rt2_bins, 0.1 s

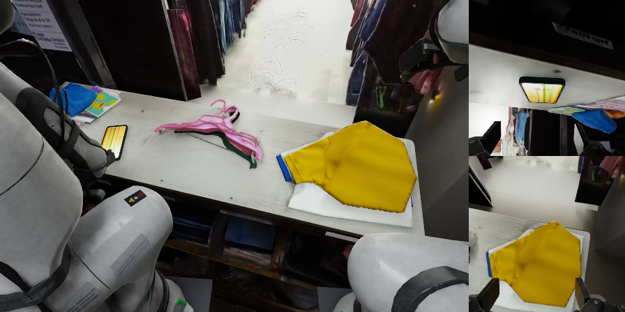R 353 -303 948, 49 -3 -87, -1 -100 3, 90. L 400 513 631, 85 15 -51, -17 99 0, 89. Camera -111 15 1259, 64 8 -77, 8 -100 -4

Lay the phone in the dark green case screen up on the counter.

1 128 128 128 128 128 128 0 128 128 128 128 128 128 0
